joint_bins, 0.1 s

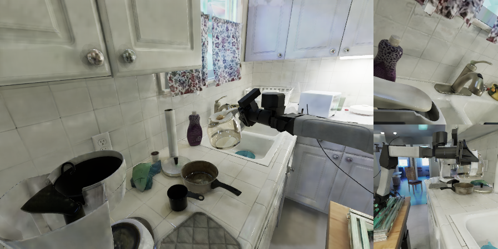R joints 1 115 109 2 4 -28, 620 -20 239, 100 -5 -7, -2 -88 47, 17. Camera 75 515 495, 85 -38 -35, -43 -90 -6

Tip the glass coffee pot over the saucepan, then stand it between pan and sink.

123 132 129 128 123 137 0
